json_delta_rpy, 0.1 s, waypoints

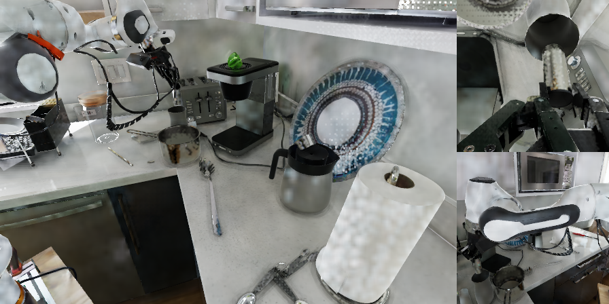R 742 272 262, 37 -4 -93, 9 100 0, 32. Camera 127 -544 548, 64 56 -52, 64 -77 -3

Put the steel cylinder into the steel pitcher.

{"arm": {"position": {"x": -1.4, "y": 0.4, "z": -36.2}, "rotation": {"roll": 0.4, "pitch": 0.0, "yaw": -0.3}, "grip": 0.01}}
